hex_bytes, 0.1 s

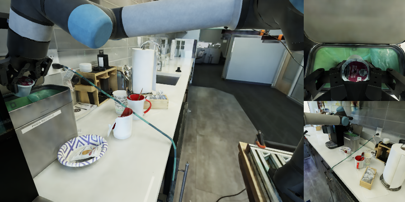R -350 135 389, -48 87 12, 25 0 97, 35. Camera 385, 2 39 92, 100 -5 0

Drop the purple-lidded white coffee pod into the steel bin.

7FD7FC800800800800FF5
